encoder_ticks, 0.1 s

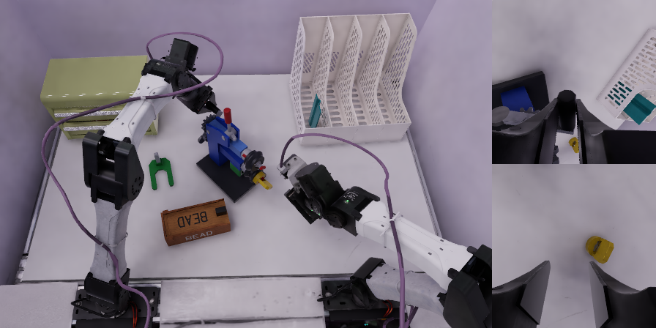R joints 39 61 37 -32 16 -9, 222 -191 92, 58 12 -80, 58 -75 31, 45. L joints -20 128 123 -54 4 -66, 501 78 155, 47 -24 -85, 57 -65 50, 19. Camera -165 16 952, 51 -4 -86, -4 -100 2
2488,2744,2473,1679,2226,1946,45,1821,3503,3452,1439,2090,1298,19

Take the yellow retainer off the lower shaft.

2689,2658,2339,1933,2426,1872,46,1821,3503,3452,1439,2090,1298,0
